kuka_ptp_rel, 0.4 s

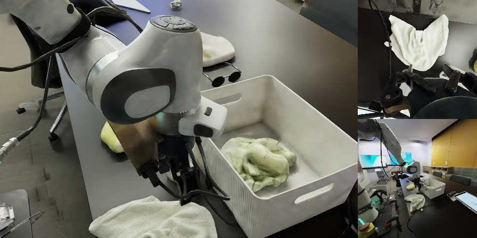R joints 9 11 3 -136 -1 147 6, 494 106 151, -1 1 -100, -10 99 1, 89. Camera 329 -349 695, 28 74 -61, 93 -36 0

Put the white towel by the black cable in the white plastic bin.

PTP_REL {A1 -1.45, A2 -1.30, A3 1.35, A4 -2.63, A5 -1.02, A6 1.49, A7 0.46}
GRIP(89.0)
